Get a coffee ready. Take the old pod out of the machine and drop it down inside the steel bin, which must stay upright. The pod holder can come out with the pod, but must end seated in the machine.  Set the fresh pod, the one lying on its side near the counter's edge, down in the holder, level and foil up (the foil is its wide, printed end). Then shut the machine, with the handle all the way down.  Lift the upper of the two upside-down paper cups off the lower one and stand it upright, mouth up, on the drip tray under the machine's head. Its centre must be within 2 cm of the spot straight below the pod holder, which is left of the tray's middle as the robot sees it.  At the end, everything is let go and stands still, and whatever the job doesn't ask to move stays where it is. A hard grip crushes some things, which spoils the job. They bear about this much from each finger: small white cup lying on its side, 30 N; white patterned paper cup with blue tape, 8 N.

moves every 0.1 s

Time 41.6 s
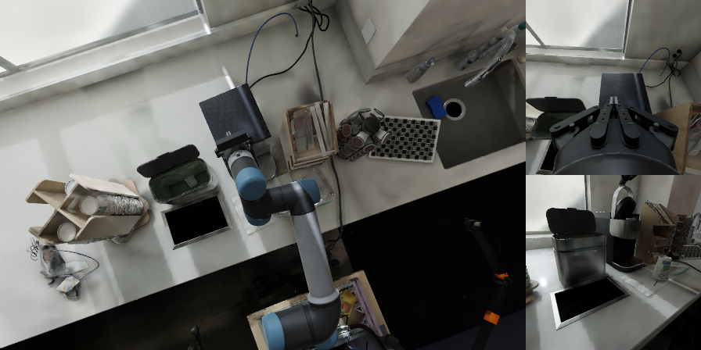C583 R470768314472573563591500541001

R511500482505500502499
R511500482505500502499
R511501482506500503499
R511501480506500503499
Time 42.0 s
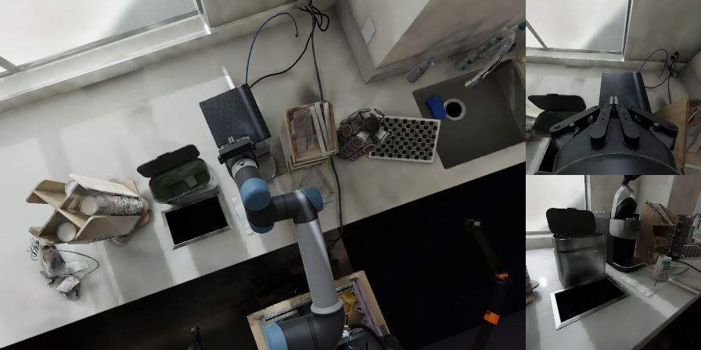C583 R472768310471569566591500541001

R512502479507500503499
R510501483505500502499
R510502482505500502499
R511503482506500503499
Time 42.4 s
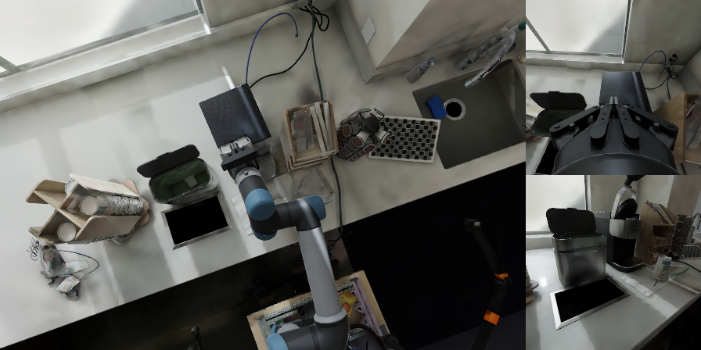C583 R473769306469566569591500541001

R511504481506500503499
R512505479507500503499
R510504483506500503499
R510505483506500503499
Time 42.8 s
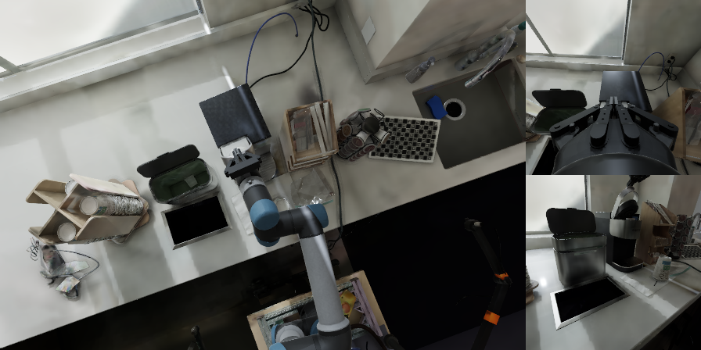C583 R475771301468561572591500541001

R510505483506501503499
R511507482506501503499
R511508481506501503499
R509506484505500502499
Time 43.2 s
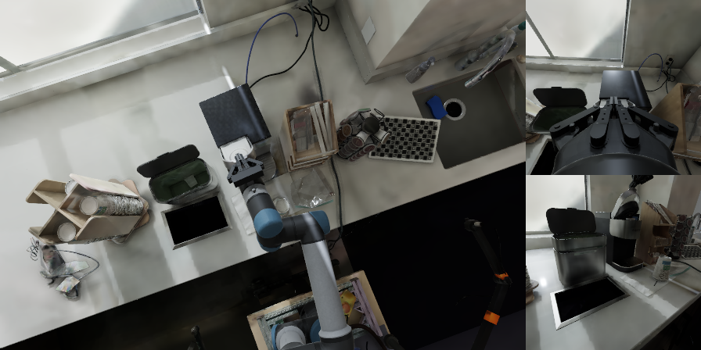C583 R477772298467558575591500541001

R509507484506500502499
R509508484506500502499
R510510483507500503499
R510511483507500503499
